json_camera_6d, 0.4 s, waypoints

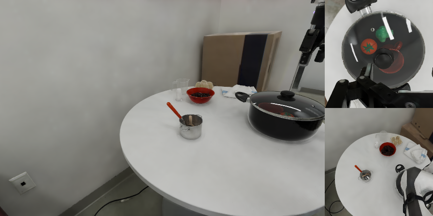R 479 -142 509, 4 88 48, -90 24 -36, 84. Camera 412, -6 -88 -46
{"arm": {"position": [0.479, -0.142, 0.509], "rotation": [0.434, 0.413, -0.801, -0.900, 0.240, -0.364], "gripper": 0.084}}

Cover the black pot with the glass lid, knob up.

{"arm": {"position": [0.476, -0.136, 0.490], "rotation": [0.420, 0.396, -0.817, -0.906, 0.239, -0.350], "gripper": 0.084}}
